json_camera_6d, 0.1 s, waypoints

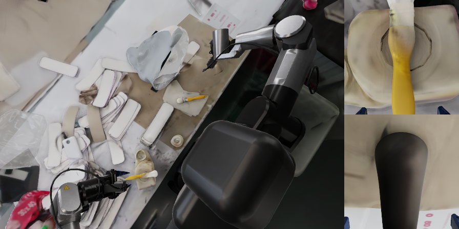R 284 -373 985, 28 -28 92, -84 -54 9, 76. L -215 314 836, 63 3 77, 16 97 -16, 51. Camera 1037, 0 -16 -99
{"right": {"position": [0.284, -0.373, 0.985], "rotation": [-0.475, 0.793, 0.381, -0.835, -0.543, 0.088], "gripper": 0.076}, "left": {"position": [-0.215, 0.314, 0.836], "rotation": [0.756, -0.227, -0.614, 0.158, 0.974, -0.164], "gripper": 0.051}}

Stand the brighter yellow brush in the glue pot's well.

{"right": {"position": [0.284, -0.373, 0.985], "rotation": [-0.476, 0.793, 0.380, -0.835, -0.543, 0.088], "gripper": 0.076}, "left": {"position": [-0.210, 0.313, 0.843], "rotation": [0.756, -0.230, -0.613, 0.168, 0.973, -0.157], "gripper": 0.050}}
